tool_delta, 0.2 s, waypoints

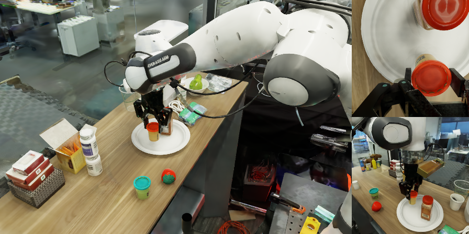R -78 620 828, 0 100 0, 89 0 -45, 51. Camera 702, 0 57 82, 100 0 0

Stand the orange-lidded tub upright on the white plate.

R499504501499500500460
